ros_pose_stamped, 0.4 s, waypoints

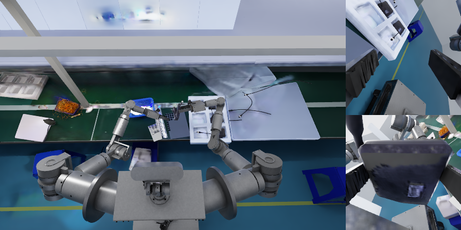R 531 -110 429, -17 98 -10, 68 5 -73, 85. L 537 -11 289, -10 -90 -43, -61 -29 74, 60. Camera -142 -40 1563, 49 -2 -87, -1 -100 1
right_pose: {position: {x: 0.5305, y: -0.1103, z: 0.4290}, orientation: {x: -0.664, y: -0.330, z: -0.189, w: 0.644}}
right_gripper: {position: 0.0849}
left_pose: {position: {x: 0.5367, y: -0.0109, z: 0.2892}, orientation: {x: 0.793, y: -0.298, z: 0.130, w: 0.516}}
left_gripper: {position: 0.0605}

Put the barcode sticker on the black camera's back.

right_pose: {position: {x: 0.5307, y: -0.1103, z: 0.4290}, orientation: {x: -0.664, y: -0.330, z: -0.189, w: 0.644}}
right_gripper: {position: 0.0436}
left_pose: {position: {x: 0.5314, y: 0.0555, z: 0.1230}, orientation: {x: 0.785, y: -0.532, z: 0.171, w: 0.267}}
left_gripper: {position: 0.0599}
